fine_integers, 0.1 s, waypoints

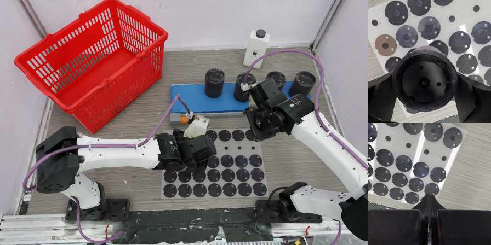R 197 -196 168, 38 14 -91, 35 -94 0, 0. L 159 6 99, 60 -21 -77, -35 -94 -1, 72. Camera -201 4 945, 50 3 -87, 1 -100 -2
19724,-19588,16817,-29577,-5290,-6300,0,15884,570,9933,28161,-5107,10105,7220

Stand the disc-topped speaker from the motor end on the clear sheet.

19739,-19579,16846,-29663,-5220,-6269,0,15854,379,9133,28206,-5197,10059,6146
